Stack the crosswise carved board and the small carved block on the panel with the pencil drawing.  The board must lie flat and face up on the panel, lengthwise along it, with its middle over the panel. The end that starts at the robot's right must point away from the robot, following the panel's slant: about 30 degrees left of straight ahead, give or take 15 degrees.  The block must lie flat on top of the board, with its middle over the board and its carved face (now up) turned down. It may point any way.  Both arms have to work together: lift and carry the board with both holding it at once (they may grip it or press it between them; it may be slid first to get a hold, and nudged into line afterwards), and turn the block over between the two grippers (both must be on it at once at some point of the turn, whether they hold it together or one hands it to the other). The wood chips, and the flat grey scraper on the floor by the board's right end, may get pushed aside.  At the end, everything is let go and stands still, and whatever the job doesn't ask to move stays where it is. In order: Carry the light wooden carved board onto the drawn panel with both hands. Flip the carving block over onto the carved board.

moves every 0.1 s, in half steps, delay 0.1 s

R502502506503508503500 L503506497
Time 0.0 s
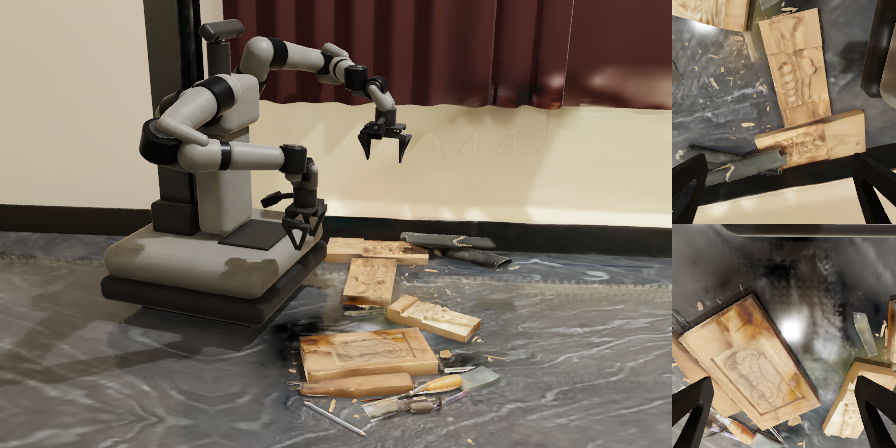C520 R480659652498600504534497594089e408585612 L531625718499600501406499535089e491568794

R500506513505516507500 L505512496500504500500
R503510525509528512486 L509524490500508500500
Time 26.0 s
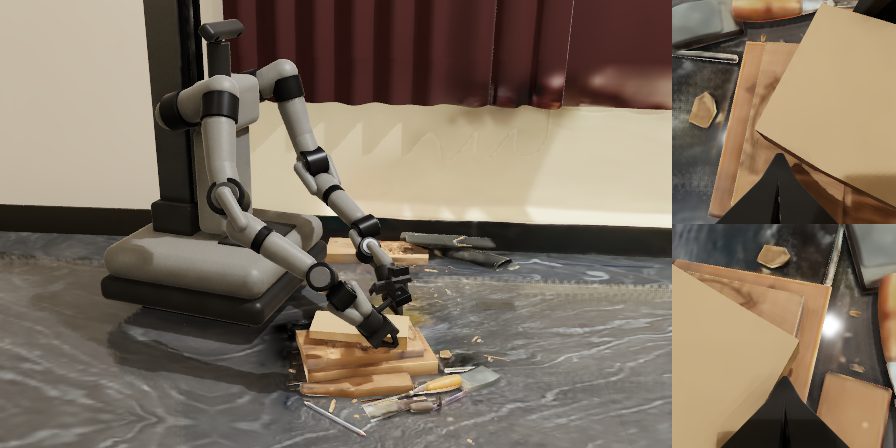C520 R533707611559574534541509409000e437624632 L538705638525571435405507471000e482631734

R498476477 L502484523
R495462470 L503468525502498499500
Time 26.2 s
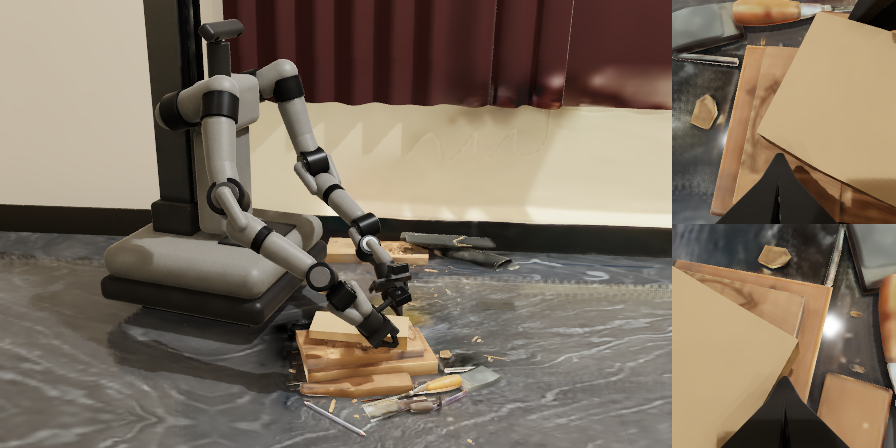C520 R533707610559573534541509409000e437624632 L538703638525570434404506471000e483631736

R483436459496500501514 L494444536504498499514
R471422455496500501506 L484426542504498499506
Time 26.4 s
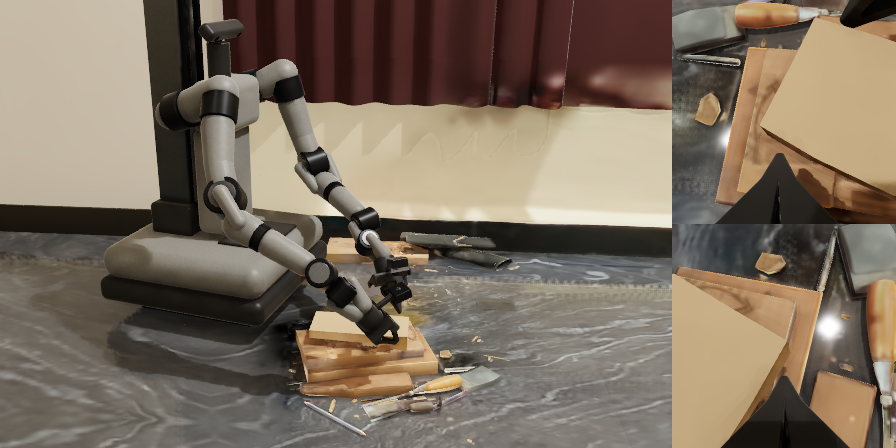C520 R533702608559573534541509409001e435622630 L537699640524571434405506471001e483632740

R455422455496500500534 L470422541501500497534
R440432454496502501528 L463432544501500497528
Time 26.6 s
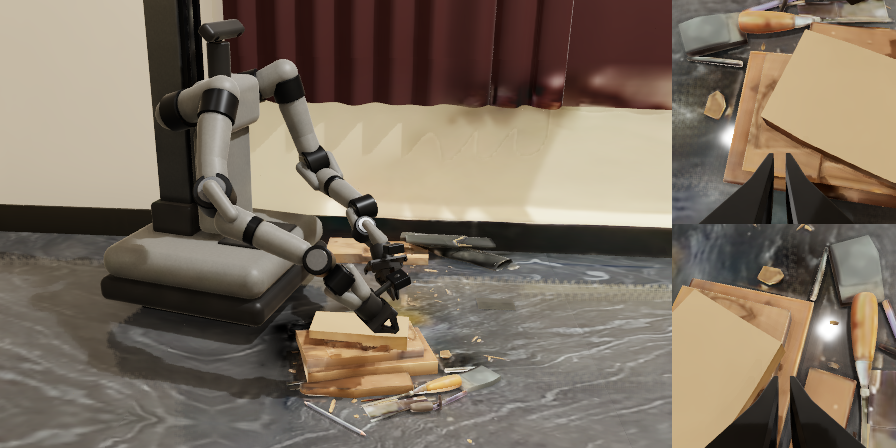C520 R532692605560572535542508410011e429619625 L535691644524571434405506471011e483633747

R435454462498504505540 L456448536501500497540
R440464465495504504537 L458460531502498499537
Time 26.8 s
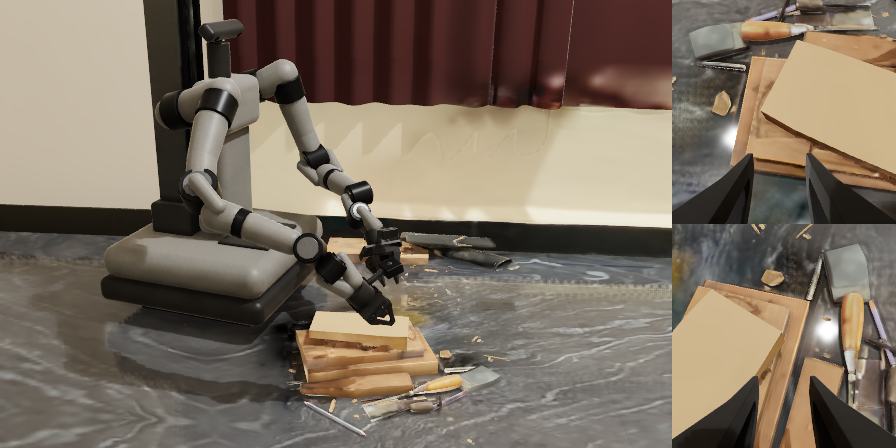C520 R526685603559572535543509410037e422615621 L531683647525571434405507471037e483633753

R455466470496502501540 L464470524503500501540
R465470475496502501530 L470470518500500500530
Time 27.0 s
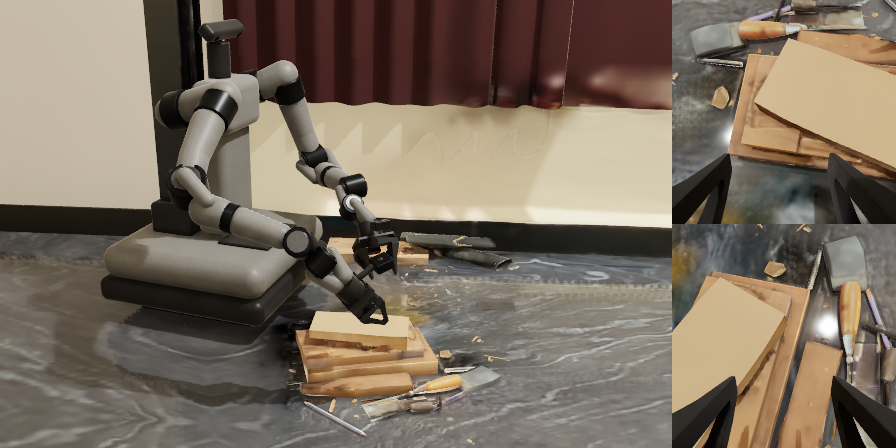C520 R521681601559573535542509410066e417612618 L527679649525571434405507471066e483634757

R478488482496502501516 L485484512501500497516
R489498489496502501505 L491498505502500499505
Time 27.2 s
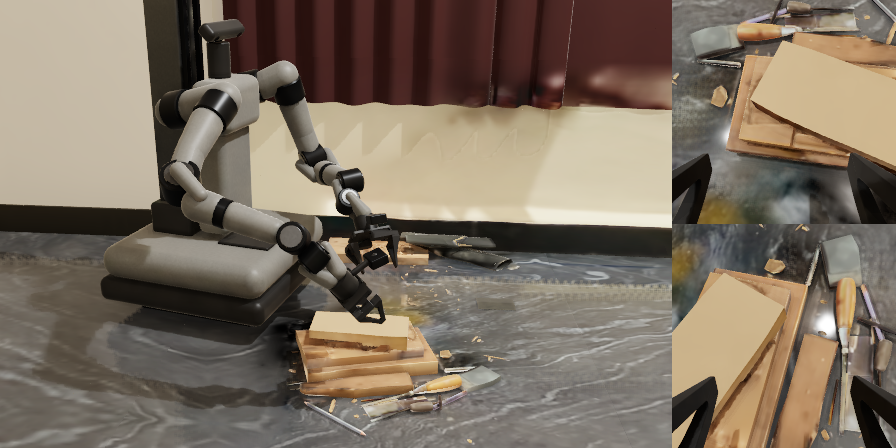C520 R519679599559573534542509410086e414609616 L525676651525571434405507471086e482634759

R495502493 L497504503
R497500493
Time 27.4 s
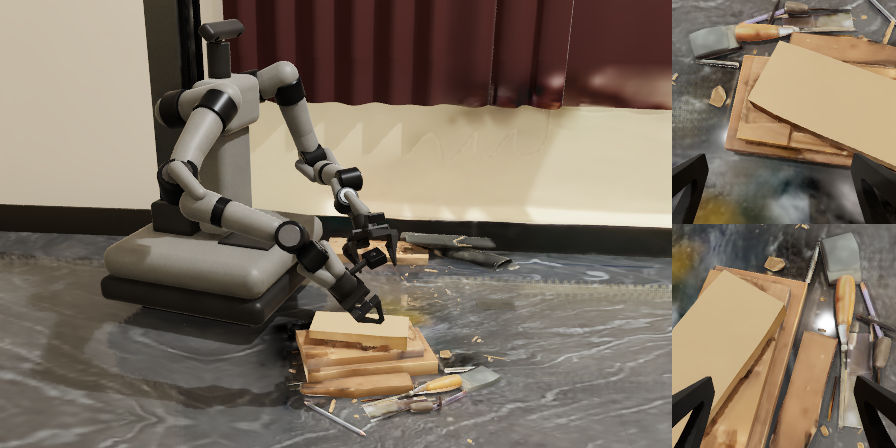C520 R518679599558574534542509410088e414609616 L524676651525571434405507471089e482634759

R497502493
R497502493
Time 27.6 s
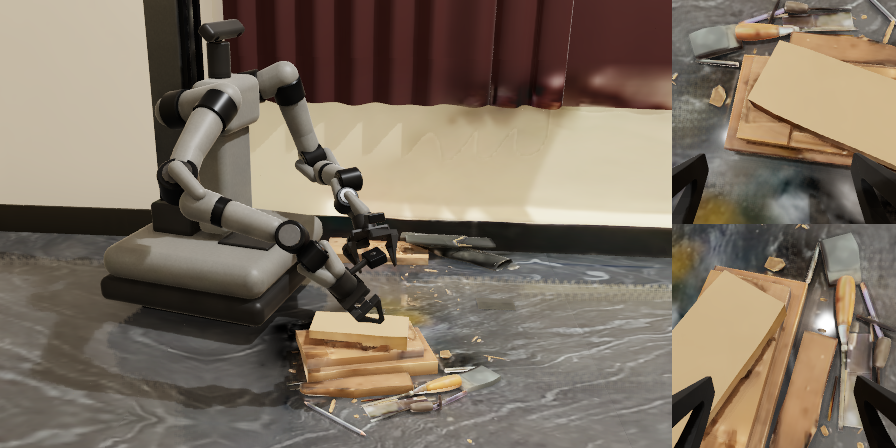C520 R518679599558574534542508410088e414609616 L524676651525571434405507471089e482634759

R498502494
R499500496
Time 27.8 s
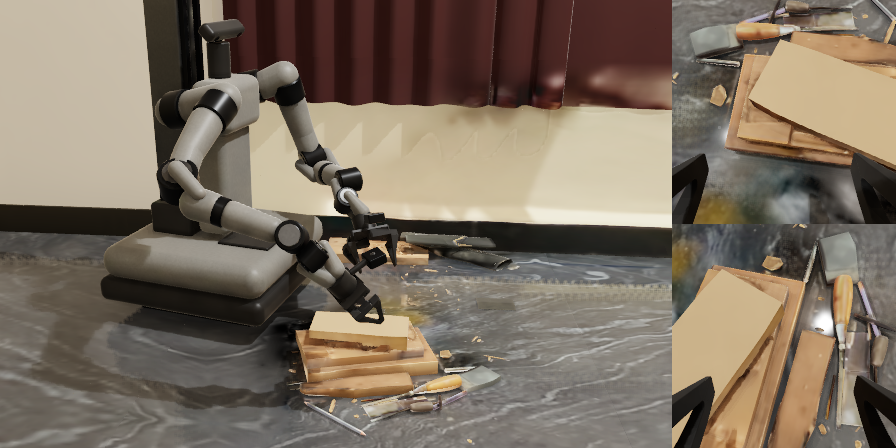C520 R518679598559574533542508409088e414609616 L524676651525571434405507471089e482634759

hold
hold
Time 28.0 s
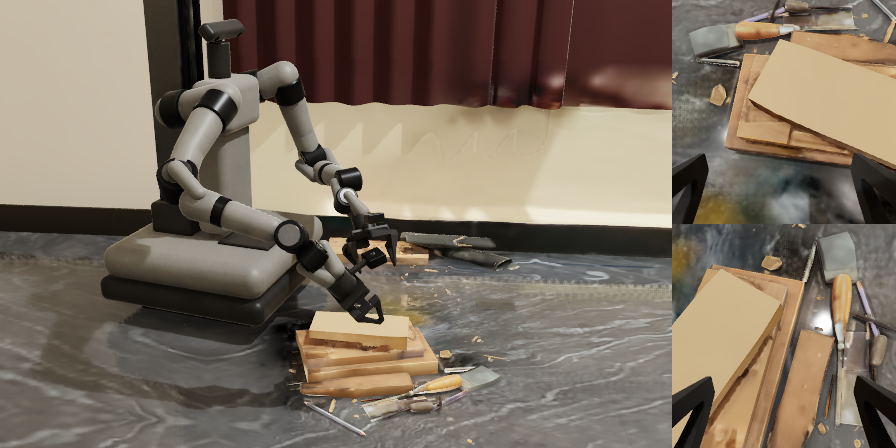C520 R518679598559574533541508409088e413609616 L524676651525571435405507471089e482634759

hold
hold
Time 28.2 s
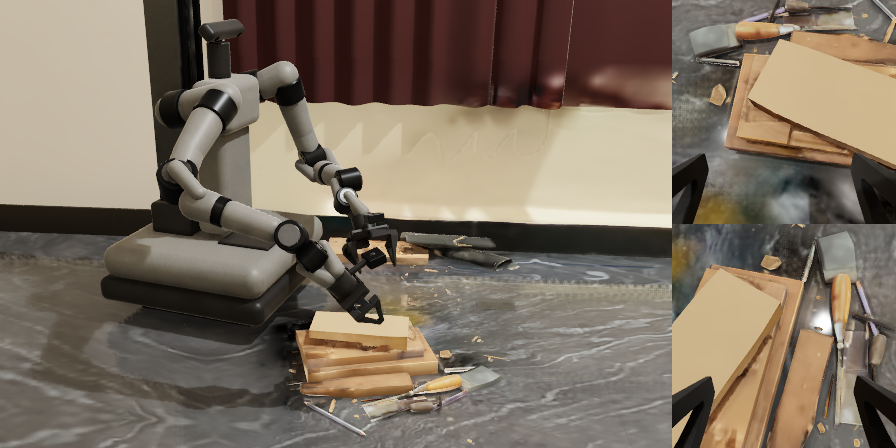C520 R518679598559574533541507409088e413609616 L524676651525571435405507471089e482634759

hold
hold
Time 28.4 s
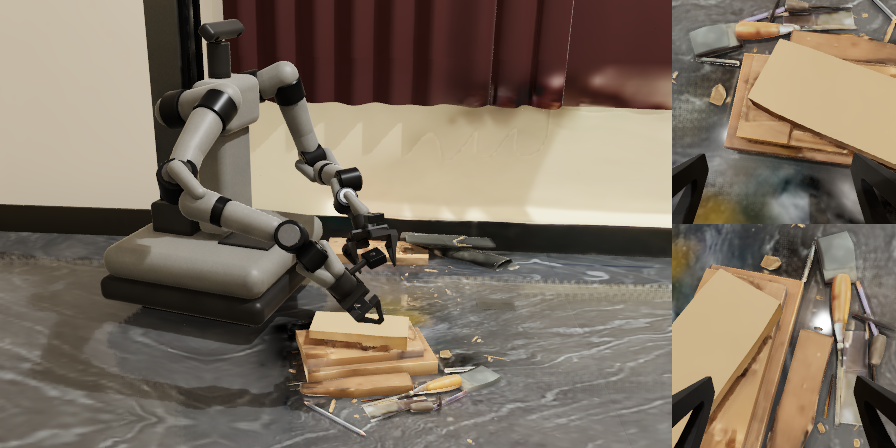C520 R518679598559574533541507409088e413609616 L524676651525571435405507471089e482634759

hold
hold
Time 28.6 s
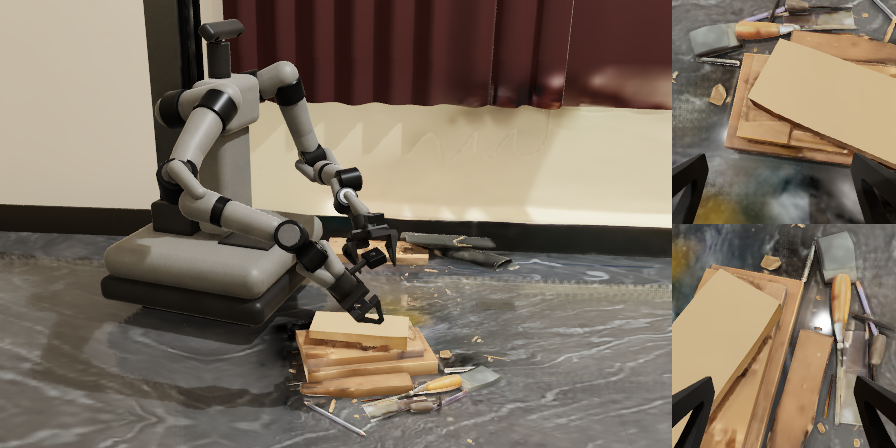C520 R518679598559574533541507409088e413609616 L524676651525571435405507471089e482634759

hold
hold
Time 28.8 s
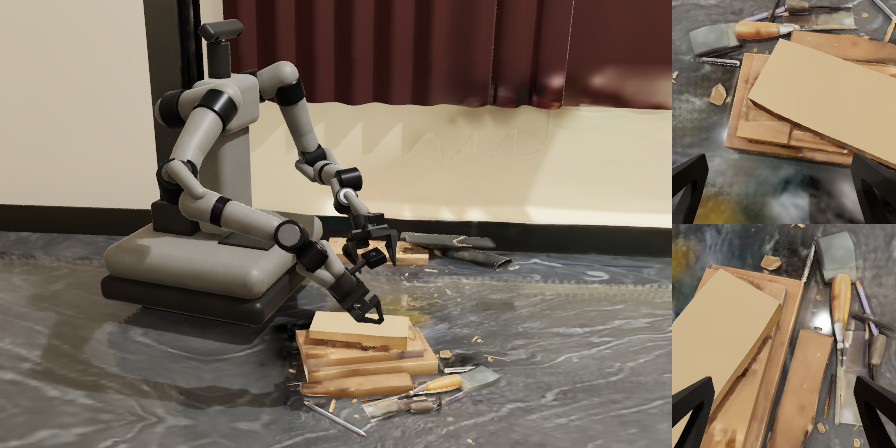C520 R518679598559574533541507409088e413609616 L524676651525571435405507471089e482634759

hold
hold
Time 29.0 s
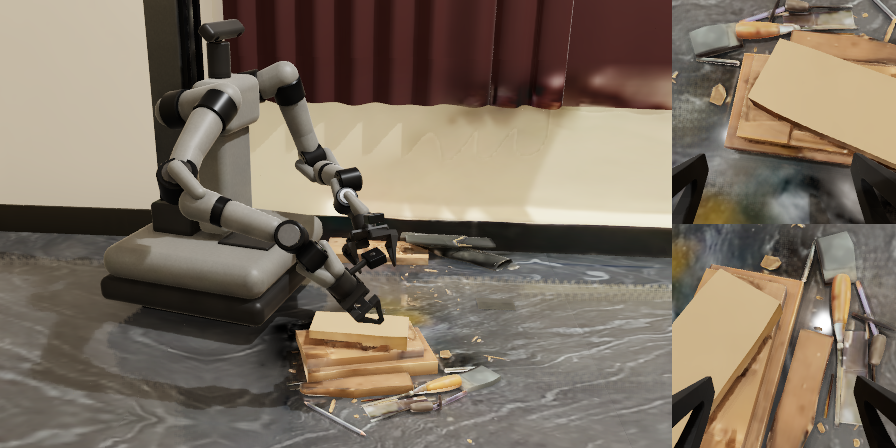C520 R518679598559574533541507409088e413609616 L524676651525571435405507471089e482634759

done
